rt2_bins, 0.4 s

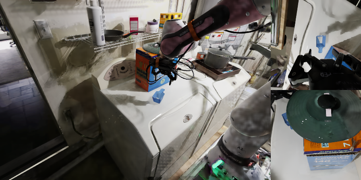R 449 -11 139, 2 -3 -100, 92 38 1, 89. Camera 1 537 564, 65 -49 -58, -59 -80 2

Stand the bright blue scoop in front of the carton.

0 128 128 128 128 129 128 0
